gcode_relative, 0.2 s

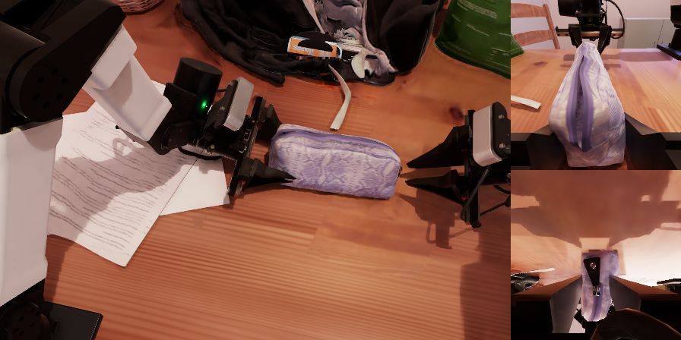R 323 -142 42, 1 82 -58, -100 1 0, 28. L 314 29 30, -2 -97 -26, -100 2 0, 55. Camera -47 12 625, 49 11 -87, 21 -98 0

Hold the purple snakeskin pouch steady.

T1 G91 G1 X0.0 Y4.1 Z-1.3 A0.0 B0.0 C0.0 S27.2
T2 G91 G1 X-0.3 Y-0.1 Z-0.1 A0.0 B0.0 C0.0 S14.1
